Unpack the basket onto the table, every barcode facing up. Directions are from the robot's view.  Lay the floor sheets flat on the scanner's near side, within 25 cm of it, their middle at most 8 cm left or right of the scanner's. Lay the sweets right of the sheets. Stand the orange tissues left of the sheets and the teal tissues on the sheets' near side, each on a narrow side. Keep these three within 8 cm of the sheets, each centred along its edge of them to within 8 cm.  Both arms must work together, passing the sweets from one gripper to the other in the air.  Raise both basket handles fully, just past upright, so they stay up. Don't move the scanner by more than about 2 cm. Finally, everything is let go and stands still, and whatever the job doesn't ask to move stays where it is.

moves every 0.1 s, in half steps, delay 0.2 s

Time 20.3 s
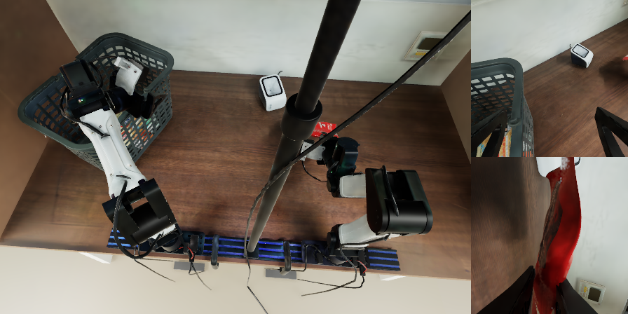C560 R577699392500536593504407536016 L442639390549544575582506443085

R527586492493510495490 L421518531449458460500
R520574488493508495490 L422524529447456460500
R517544486489508496514 L424534528445454463500
R516522486487506497512 L424542526445450463500
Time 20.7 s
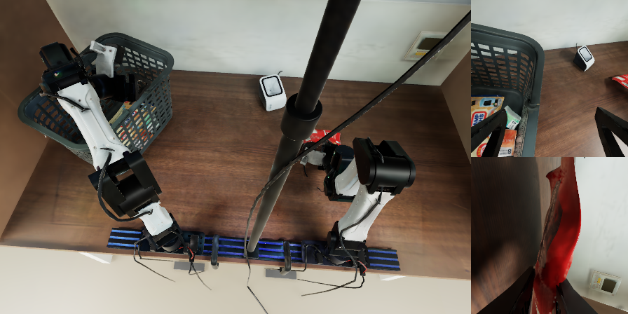C560 R582713393507537593505407537016 L431638395546554571589473463085

R514508491485506497527 L427554522444448467500
R515482505491506496518 L432562518442448467500
R517476511489506498524 L442568514447452472500
R516480509487506499516 L447570511452454477500
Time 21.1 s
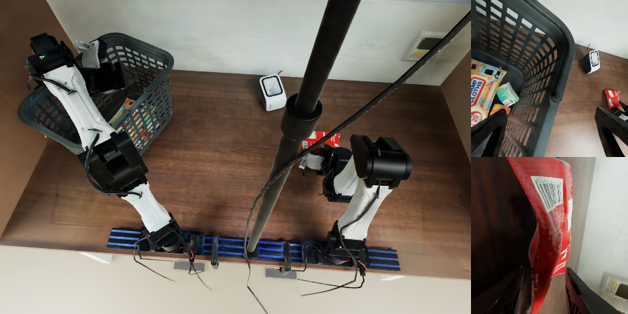C560 R582719391507546589506411546040 L421643399541566563587452494085

R515486493489506498511 L456572505457458480500
R512494479489506498500 L464570502457460482500
R510496461485506499500 L469574500458462484500
R508498449481504498500 L471580500458464484500
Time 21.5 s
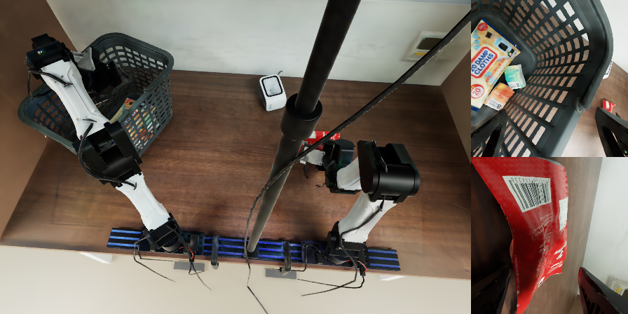C560 R583717392507553585506415552062 L415652400536576555580445524085

R507492445481504498500 L475586499458464484500
R507488445481504498500 L481592498456466485500
R508460460489504498500 L487598497454466487500
R509436476 L491606496452466488500
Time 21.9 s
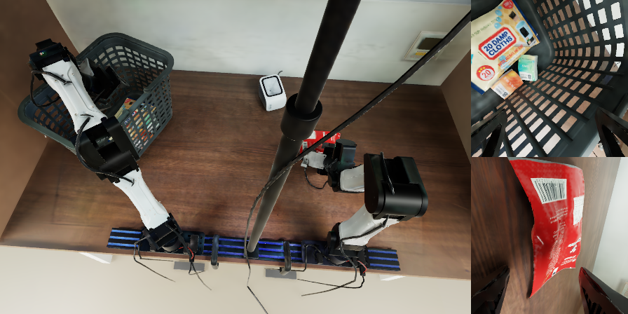C560 R582717385507564577507423563063 L410661400531583547570447547085

R505404493507506503500 L491612494450464488500
R497382505510508508500 L491614494451462490500
R474382503510512527500 L490622492447460491500
R453394500507518543500 L490626490441458492500
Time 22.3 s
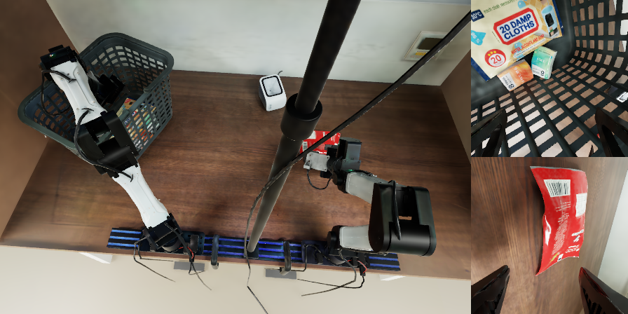C560 R581709378506570571509429570063 L409672400529590534559455567085

R430422496505520560500 L490628490438456495500
R417440495503522571500 L488624490436456497500
R412452492500522578500 L484602493441460502500
R410454488499524580500 L483588495446462505500
